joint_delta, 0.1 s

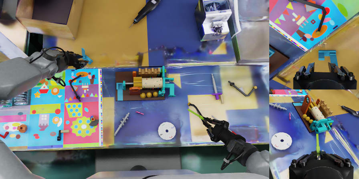R joints 31 -30 -117 132 8 -6 -6, 268 -268 161, 60 37 -71, 78 -48 41, 10. L joints 147 45 -66 -79 89 -7 -10, 576 251 97, 38 -34 -86, 67 75 0, 40. Camera 136 23 1135, 26 -1 -96, -3 -100 0

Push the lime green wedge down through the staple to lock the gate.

R484521545509440507470490 L500500500500500500500499
